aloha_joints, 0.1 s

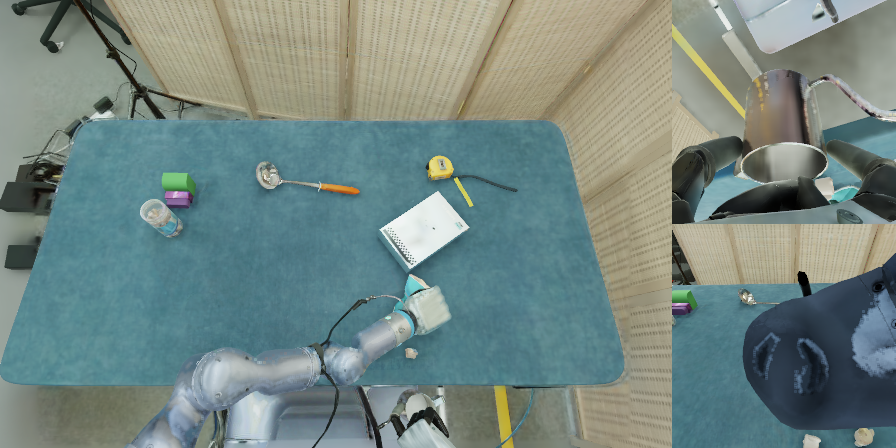R joints 4 -99 -36 -75 -106 95 -75, 118 -208 22, 44 -13 -89, 38 92 6, 61, tips -7 89 121, -25 143 138, -26 77 91, -40 74 78, -56 68 70. L joints -101 -126 -22 -46 22 21 69, 319 -225 10, -10 3 -99, 37 -93 -6, 28, tips -5 94 114, 15 126 141, 25 76 97, 36 77 77, 51 74 68. Camera 221 -25 869, 36 -1 -93, 1 -100 1
[-1.762, -2.190, -0.382, -0.807, 0.376, 0.362, 1.201, 0.29, -0.005, 0.094, 0.114, 0.015, 0.126, 0.141, 0.025, 0.076, 0.097, 0.036, 0.077, 0.077, 0.051, 0.074, 0.068, 0.063, -1.727, -0.620, -1.314, -1.853, 1.664, -1.310, 0.65, -0.007, 0.089, 0.121, -0.025, 0.143, 0.138, -0.026, 0.077, 0.091, -0.040, 0.074, 0.078, -0.056, 0.068, 0.070]

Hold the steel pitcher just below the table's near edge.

[-1.763, -2.191, -0.382, -0.807, 0.375, 0.362, 1.201, 0.27, -0.005, 0.094, 0.114, 0.015, 0.127, 0.141, 0.025, 0.076, 0.097, 0.036, 0.077, 0.077, 0.051, 0.074, 0.068, 0.058, -1.770, -0.603, -1.232, -1.832, 1.653, -1.258, 0.16, -0.007, 0.089, 0.121, -0.025, 0.143, 0.138, -0.026, 0.077, 0.091, -0.040, 0.074, 0.078, -0.056, 0.068, 0.070]
